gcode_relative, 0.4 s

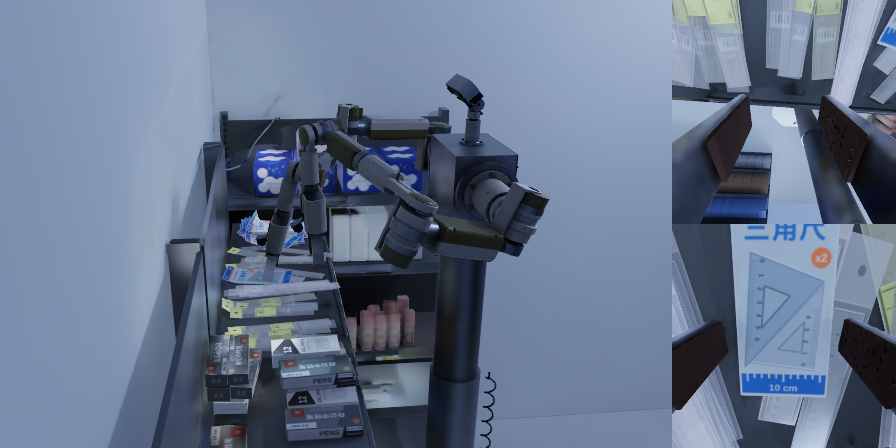R 563 45 32, 22 -8 -97, -17 -98 4, 83. L 450 243 153, -7 -3 -100, 8 -100 2, 50. Camera 566 1774 793, -10 -93 -34, -99 11 0

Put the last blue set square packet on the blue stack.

T1 G91 G1 X0.2 Y-1.7 Z-1.9 A1.4 B-0.6 C-0.3 S84.0
T2 G91 G1 X0.0 Y0.0 Z0.0 A0.0 B0.0 C0.0 S49.1
